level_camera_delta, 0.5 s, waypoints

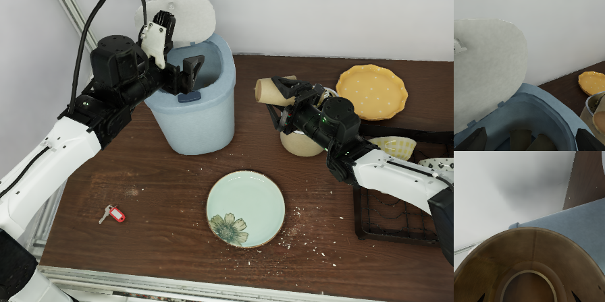R 63 653 488, -64 6 76, -20 95 -25, 64. L -125 541 511, 53 29 80, 83 0 -55, 80. Camera 862, -6 89 46, 100 7 0

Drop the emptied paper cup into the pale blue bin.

R466396442543425454497 L564485400511509493501
